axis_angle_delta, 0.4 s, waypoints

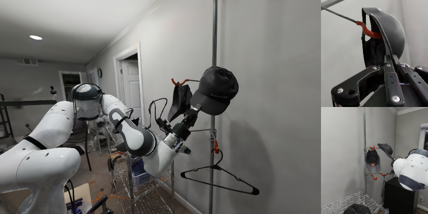R 578 -213 357, 68 -16 71, -71 -39 59, 7. Camera 135 -519 444, 59 79 -15, 80 -60 -4

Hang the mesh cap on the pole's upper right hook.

position: 0.5 -0.1 -1.5; rotation: 0.08 -0.55 -0.83 2.6; gripper: 0.0
